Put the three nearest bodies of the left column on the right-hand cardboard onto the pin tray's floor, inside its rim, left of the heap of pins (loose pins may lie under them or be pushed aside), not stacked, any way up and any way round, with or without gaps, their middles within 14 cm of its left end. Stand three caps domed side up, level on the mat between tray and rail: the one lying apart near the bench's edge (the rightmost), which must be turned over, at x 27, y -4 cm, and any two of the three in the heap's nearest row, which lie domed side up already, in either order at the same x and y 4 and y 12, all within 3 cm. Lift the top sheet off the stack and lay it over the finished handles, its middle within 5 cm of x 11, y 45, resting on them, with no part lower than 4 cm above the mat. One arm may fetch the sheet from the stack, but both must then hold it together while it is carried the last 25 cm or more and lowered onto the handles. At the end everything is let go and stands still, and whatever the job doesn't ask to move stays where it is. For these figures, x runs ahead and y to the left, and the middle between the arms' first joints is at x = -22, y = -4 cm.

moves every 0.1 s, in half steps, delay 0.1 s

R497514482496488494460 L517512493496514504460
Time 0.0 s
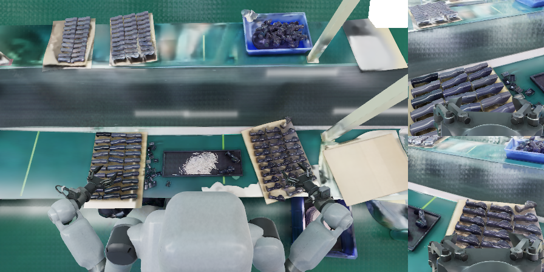C571 R602778309469559575592498540090e571758183 L378782307530559574593498463089e405755182

R491528463489476489460 L537524485493526511460
R492538452485470487460e563434455 L545532482491532511460e446450478
R492538452485470487470e570420452 L549530482491534511477e438442477
R494544448483470485482 L544534478489534513489
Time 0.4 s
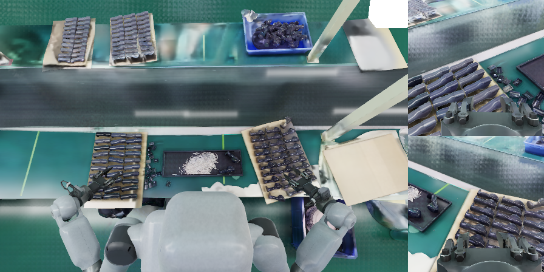C571 R600783301461566564582494557040e579751179 L386787304540566564583503445041e398750180

R492542450485470485491 L546532478491532511500
R490540453485470487500e556428477 L547530480491534511500
R490538453485470487500e562416477 L547530480491534511500e436444505
R490540447483468485500 L547530480491534511500e430438508
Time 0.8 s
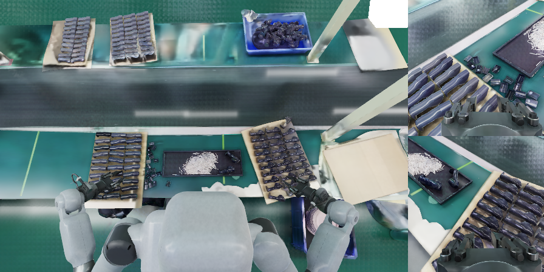C571 R598791292456576548568492573032e589739174 L395792301547573550568506427038e388742181

R490538449485468487500 L548532476489534513500
R490538451485470487500e552426498 L547532480491534513500
R492538452485470487500e556414497 L549528480491534511500
R489540445483468485500 L549528480491532511500e443454537
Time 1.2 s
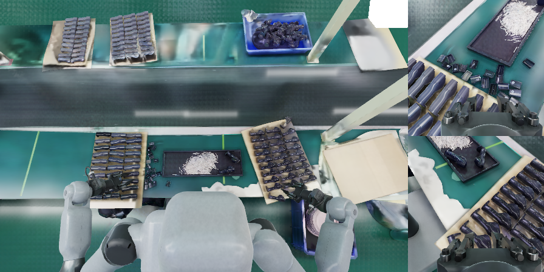C571 R596798283455584532550494586032e598726173 L404799297550580533549505413038e376733185

R490538449485468485500 L547528482491534511500e439450543
R492522471491480493500e537438509 L531518483495522506500
R492518475494484495500e541428513 L525516488496518504500
R495524464489480491500 L527518488495520506500
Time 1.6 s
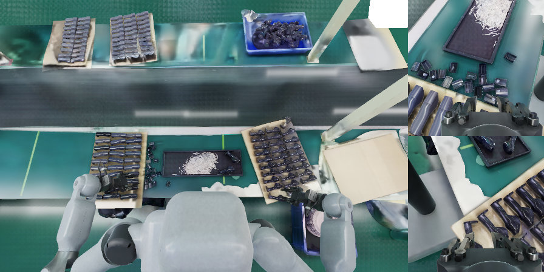C571 R595803276457588519536497593032e605715175 L410803294550584521533504406038e368727192

R493524464489480491500 L527518490495520506500e463470541
R492514481494488496500e525458516 L517510493496512504500e474474526
R495506492e521456512 L515510491496510504500
R499502492 L515510491496510504500
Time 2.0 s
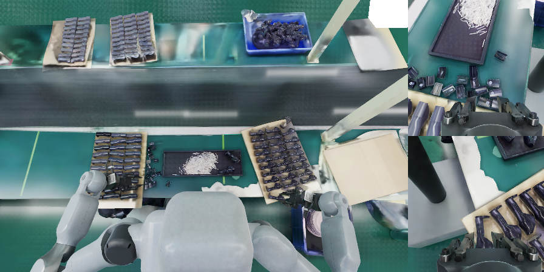C571 R594806272459590512527500596032e610707177 L414806292549586513523502403038e363723198

R502500496 L516508495498510504500
Re508476505 L512506495498508502500
Re511472507 L512506495498508502500
R502502496 L510506497498508502500
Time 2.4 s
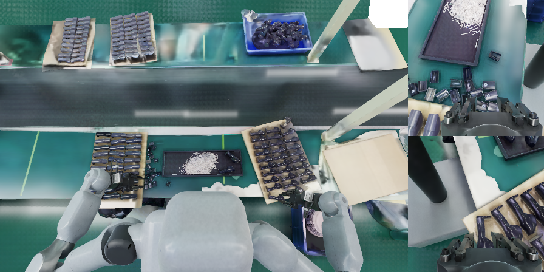C571 R594806272459591511527500596032e612704178 L417807291548588509517501401038e361722201

L508506497498506502500
L508506497498506502500
L506504496
Re506478505
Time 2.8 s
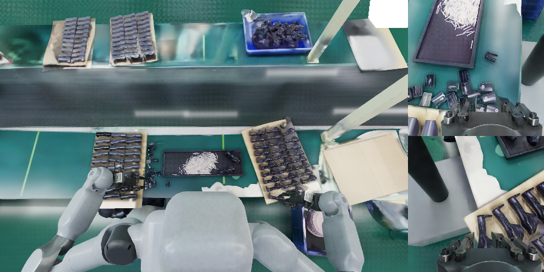C571 R594807271459591511527500596032e612702179 L418808291547588506513500401038e359721204

Re506480505 Le495492506
Le495492506
hold
hold
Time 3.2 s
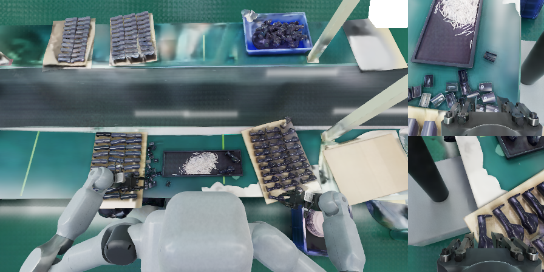C571 R594807271459591511527500596032e613701180 L418808291547588506513500401038e359720205

hold
R490516505 L516518505
R481534508 L533534505
R474544504 L540544501
R474546504 L540544503498498500500
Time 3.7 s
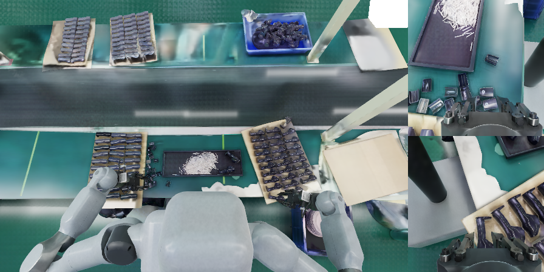C571 R591812273459591512527500596032e615701182 L424813292547588506513500401038e359722208

R482542503 L526542502
R488538501 L516538501
R496526500 L504526500
R498514498 L502514500
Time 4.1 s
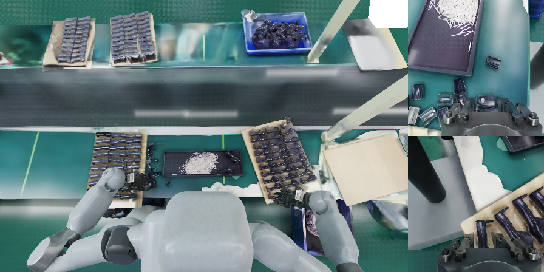C571 R589819273459591511527500596032e617702185 L428820292547588506514499401038e360726211

R500506500500502498468 L500506500500500500462
R500502500500502498468 L500504500500500500462
R498500498500500500479 L500502500502500500474
R498500498500500500484 L500502500502500500474
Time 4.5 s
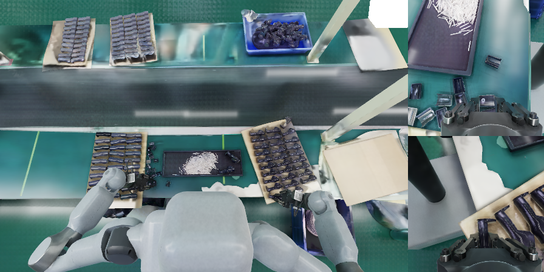C571 R589819273460591512528500596017e617703186 L428821292547588506514500401027e360726211

R500500498500500500484 L500502498500500500474
R500500498500500500484
R500486500 L500488500
R500472500 L500474498
